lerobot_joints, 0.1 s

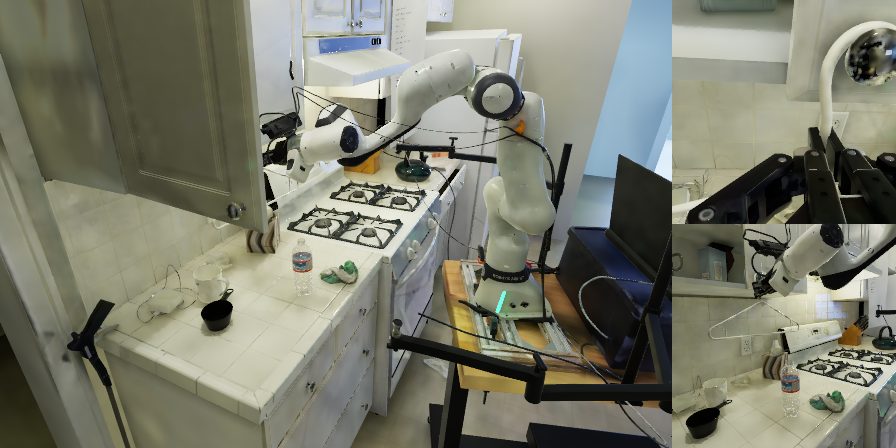R joints 17 8 -15 -108 -105 157 -70, 762 7 430, 88 -35 -31, -34 -94 8, 8. Camera 339 1113 780, 14 -89 -43, -99 -16 0
{"j1.pos": 16.8, "j2.pos": 7.6, "j3.pos": -14.8, "j4.pos": -108.1, "j5.pos": -104.6, "j6.pos": 156.9, "j7.pos": -69.5, "grip.pos": 9}

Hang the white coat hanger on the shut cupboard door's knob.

{"j1.pos": 16.9, "j2.pos": 8.8, "j3.pos": -14.8, "j4.pos": -106.8, "j5.pos": -106.2, "j6.pos": 156.7, "j7.pos": -68.1, "grip.pos": 0}
